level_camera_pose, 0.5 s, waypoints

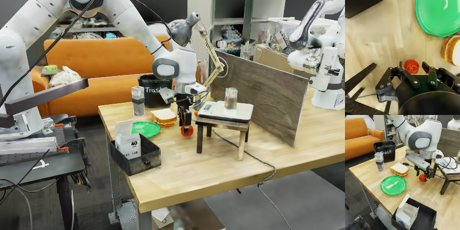R 48 535 1163, -3 100 -2, -22 2 98, 71. Camera 576, 0 38 93, 100 0 0
R512634541497600498478502598071

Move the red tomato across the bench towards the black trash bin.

R515636541500600499479501598040
